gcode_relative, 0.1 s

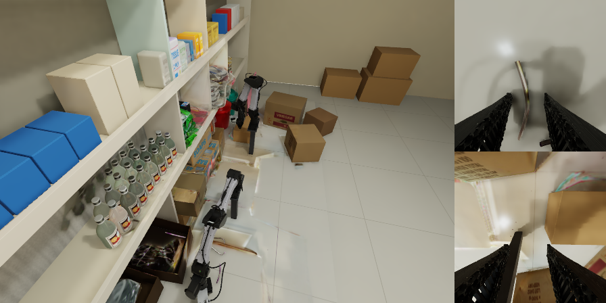R 130 -430 258, 0 0 -100, -1 -100 0, 60. L 48 896 14, -8 15 -98, 87 48 0, 51. Camera -180 1265 1370, 19 -75 -64, -97 -25 0

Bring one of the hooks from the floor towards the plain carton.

T1 G91 G1 X0.0 Y0.0 Z0.0 A0.0 B0.0 C0.0 S59.5
T2 G91 G1 X-1.0 Y-1.3 Z1.0 A-0.4 B0.1 C0.0 S9.2
